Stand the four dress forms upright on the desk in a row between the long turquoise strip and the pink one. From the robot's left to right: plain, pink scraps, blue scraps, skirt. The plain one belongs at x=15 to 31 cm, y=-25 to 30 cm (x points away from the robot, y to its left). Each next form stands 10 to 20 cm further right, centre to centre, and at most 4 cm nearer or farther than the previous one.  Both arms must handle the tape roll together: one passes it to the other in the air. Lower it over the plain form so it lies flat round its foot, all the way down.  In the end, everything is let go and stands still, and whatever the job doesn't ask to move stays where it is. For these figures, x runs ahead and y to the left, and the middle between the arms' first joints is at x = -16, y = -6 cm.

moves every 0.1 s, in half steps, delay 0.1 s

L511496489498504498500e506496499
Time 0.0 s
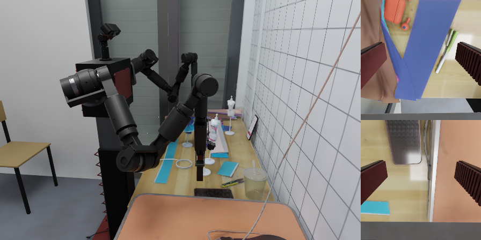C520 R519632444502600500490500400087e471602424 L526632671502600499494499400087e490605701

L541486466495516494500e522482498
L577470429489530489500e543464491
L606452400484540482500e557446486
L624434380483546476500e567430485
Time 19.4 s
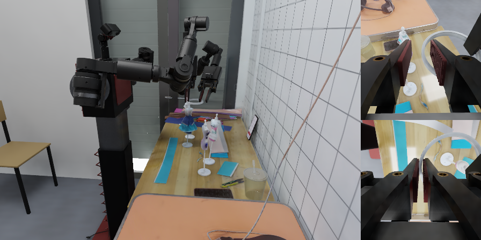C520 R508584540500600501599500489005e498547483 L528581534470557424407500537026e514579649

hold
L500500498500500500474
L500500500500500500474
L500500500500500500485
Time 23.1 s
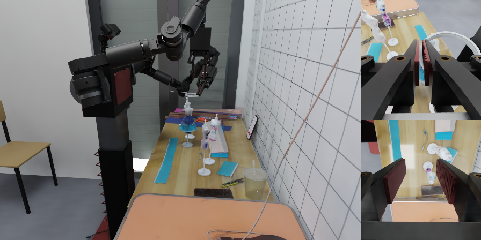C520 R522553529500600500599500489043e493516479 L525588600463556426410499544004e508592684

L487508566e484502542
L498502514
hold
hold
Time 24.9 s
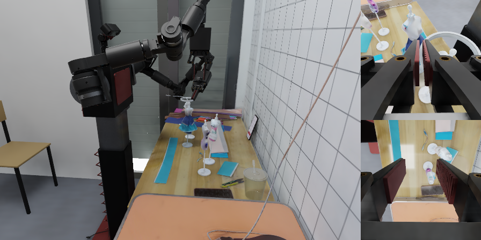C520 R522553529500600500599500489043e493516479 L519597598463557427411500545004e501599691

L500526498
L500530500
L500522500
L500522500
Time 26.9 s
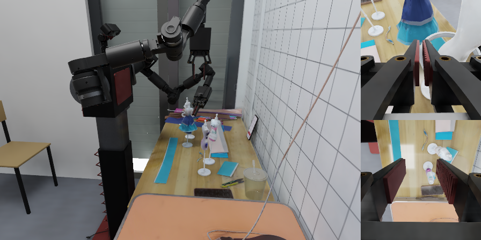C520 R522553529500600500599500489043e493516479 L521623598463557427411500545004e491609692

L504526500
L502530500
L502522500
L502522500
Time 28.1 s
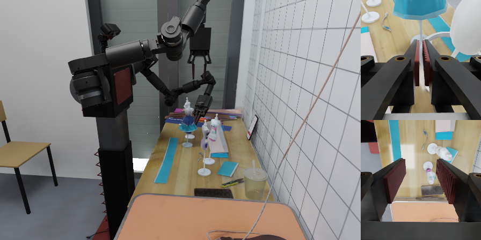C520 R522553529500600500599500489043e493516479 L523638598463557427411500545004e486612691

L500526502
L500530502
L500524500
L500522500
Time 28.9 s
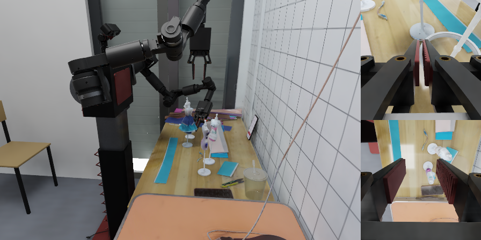C520 R522553529500600500599500489043e493516479 L523649598463557427411500545004e484614691

L500526502
L500530500
L500524498
L500522500
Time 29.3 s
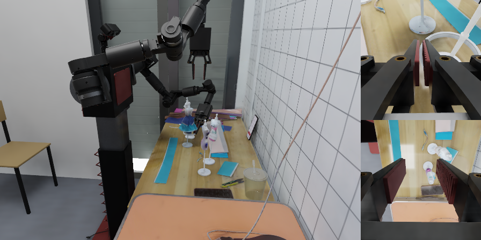C520 R522553529500600500599500489043e493516479 L524654598463557427411500545004e483615690

L500526500
L500530500
L500518500500498500515
L500504500500498500515
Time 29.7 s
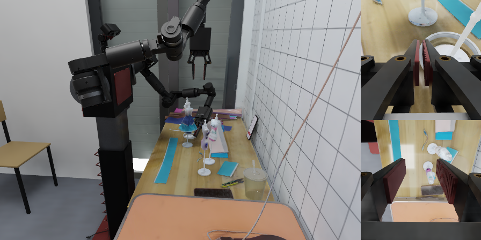C520 R522553529500600500599500489043e493516479 L524659598464557426410500544005e482616690

L500500500500500500513
hold
hold
hold
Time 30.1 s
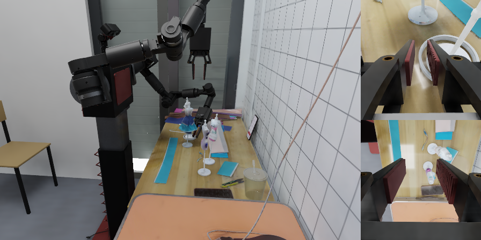C520 R522553529500600500599500489043e493516479 L523659598464557426410500544017e482615690

hold
L505482510
L508462519
L525438529500500500508
L540424536500500498508
L546416537500500498514
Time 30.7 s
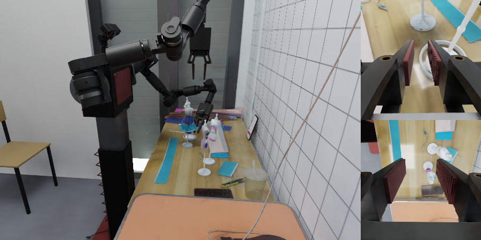C520 R522553529500600500599500489043e493516479 L528648603464557426410500544023e487612692

L548416539500500500511
L550416539500500498515
L548416537500500498510
L537434528500500500510
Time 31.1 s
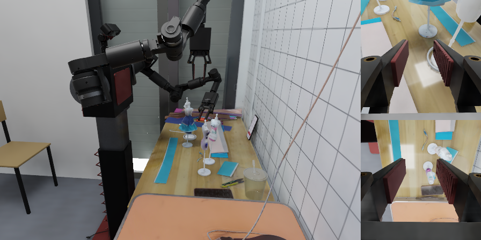C520 R522553529500600500599500489043e493516479 L537631611463557427410500545039e496603694

L528450521500500500506
L515474510
L504492504
hold
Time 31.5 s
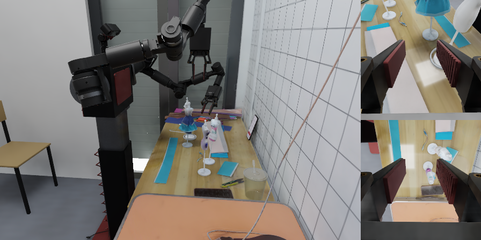C520 R522553529500600500599500489043e493517479 L541624614464557427410500544043e501598694

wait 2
R504520520504498500500e506516503
R512570571512490497500e517558512
R510624628522482496500e524608522
R484654669532478499500e521642526
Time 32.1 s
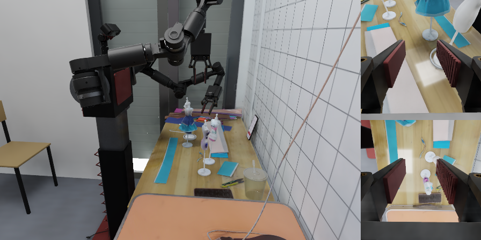C520 R524566543503600509600497495043e495528481 L541624614464557427410500545043e501598694

R450646676538478502500e510652521
R434612650537482506500e499634514
R446564594527488507500e495588507
R474526537511494505500e496538500
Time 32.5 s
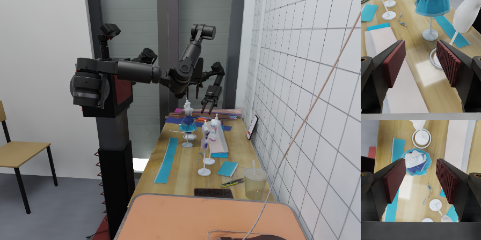C520 R514589574498594533600500507043e497550485 L541624614464557427410500545043e501598694

R495508507
hold
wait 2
R498520500e501514490
R494560501e501536476
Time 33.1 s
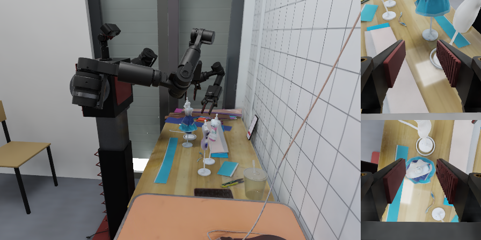C520 R513591575497594534600500508043e497555484 L541624614464557427410500545043e501598694

R490570501e501540472
R494538499e500522484
R498508498
hold
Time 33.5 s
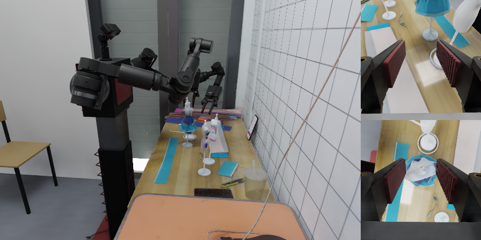C520 R512600575497594533600500508043e497559481 L541624614464557427410500545043e501598694

hold
hold
R502500500502500500487
R504502498502500500487
R502502498500500500461
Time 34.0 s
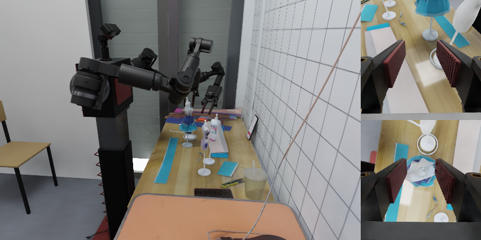C520 R512600575497594534600500508029e497559481 L541624614464557427410500545043e501598694

R500500500500500500472
R500500500500500500485
R500500500500500500488
R500500500500500500488
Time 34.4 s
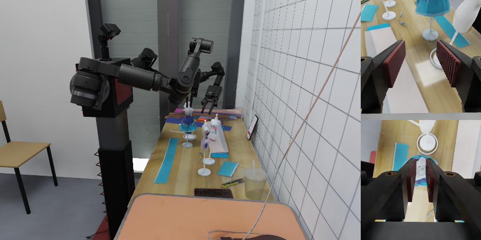C520 R512600575497594534600500508013e497558481 L541624614464557427410500545043e501598694

R500500500500500498488
R500458500
R500416500
R502438502
R500482502
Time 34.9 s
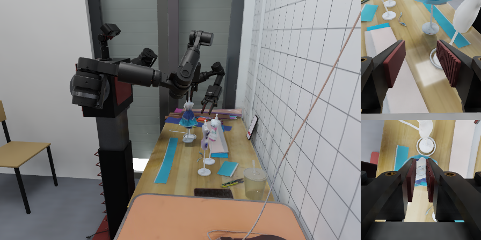C520 R512589575498594535600499508013e497554483 L541624614464557427410500545043e501598694

hold
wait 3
R497494488502500504490e503506488
R490478459511502511490e510522459
R485462415518504516490e514542420
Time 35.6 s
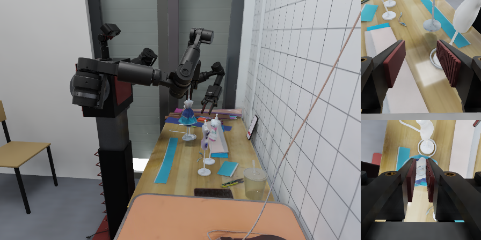C520 R511587572495592538600503508013e498555477 L541624614464557427410500545043e501598694

R482456373520502516490e512554388
R479466339517502510490e504558369
R475482322510504503490e493554362
R474502328502504496490e484542371
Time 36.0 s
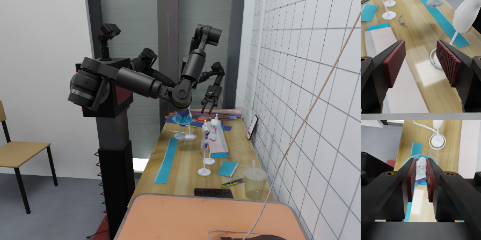C520 R505580541488587548599510507013e499564456 L541624614464557427410500545043e501598694

R473512358495504492490e481528397
R482512409495502494490e485516435
R494508464e493508473
R499502494
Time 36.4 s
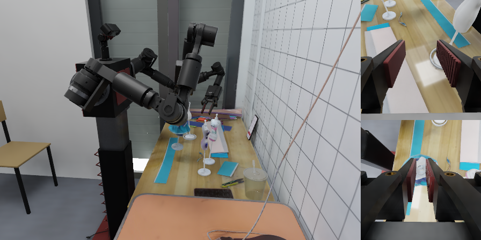C520 R502582520492589546600507505013e496569440 L541624614464557427410500545043e501598694

hold
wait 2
R508516461498500496490e488508467
R521550375487500491490e463518401
R518574311477500488490e441516357
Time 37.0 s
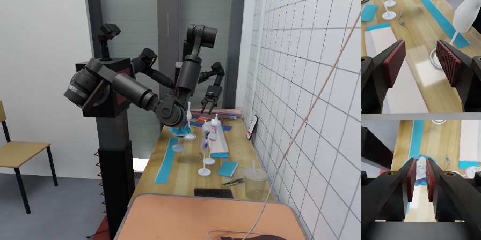C520 R503586510494590543600503506013e493570433 L541624614464557427410500545043e501598694

R505560341477500490490e443506383
R500526424488502497490e472498447
R500506482
hold
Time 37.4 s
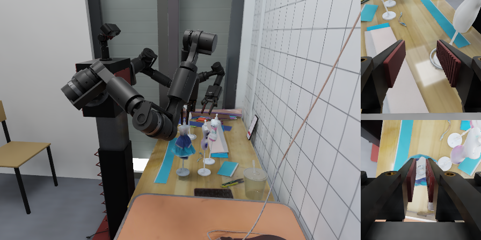C520 R504594489498594533600500506013e486572416 L541624614464557427410500545043e501598694

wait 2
R500512504
R499524506
R499528506
R501520506
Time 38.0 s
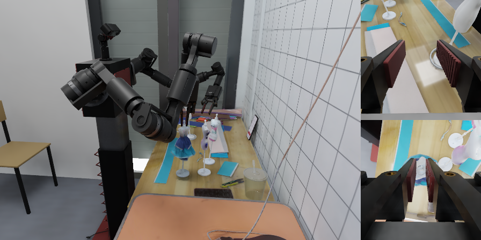C520 R504597490498594533600500506013e485573416 L541624614464557427410500545043e501598694

R500514502
R500514500
R500510500500500500528
R500504500500500500528
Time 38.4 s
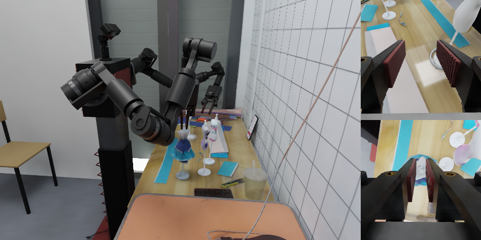C520 R504600490497594533600500506015e484575416 L541624614464557427410500545043e501598694

R500500500500500500524
R500500500500500500507
hold
hold
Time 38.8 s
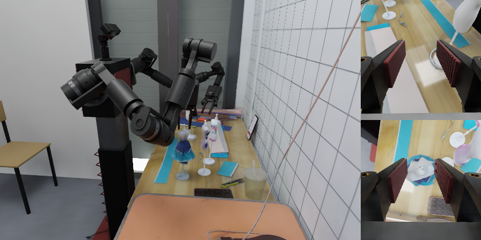C520 R504600490497594533600500507039e485574416 L541624614464557427410500545043e501598694

hold
R500476500
R500452500
R500442502500500498506e518448500
R500442500500500498506e516444496
R502466498500500500505
